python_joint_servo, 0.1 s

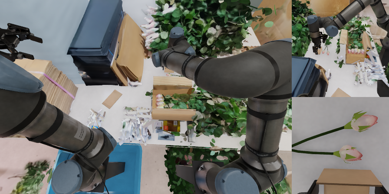R joints -65 -131 -83 -56 90 -152, 693 -127 10, 0 0 -100, 5 100 0, 87. L joints -34 -101 -71 -151 57 157, 428 435 435, 7 -86 -50, -100 -9 1, 88. Camera 69 2 761, 46 4 -89, 5 -100 -3
right.servo_j([-1.130, -2.286, -1.452, -0.974, 1.565, -2.657])
right.gripper.move(0.087)
left.servo_j([-0.598, -1.762, -1.237, -2.642, 0.993, 2.739])
left.gripper.move(0.088)

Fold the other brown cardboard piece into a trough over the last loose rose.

right.servo_j([-1.128, -2.241, -1.428, -1.046, 1.565, -2.656])
right.gripper.move(0.088)
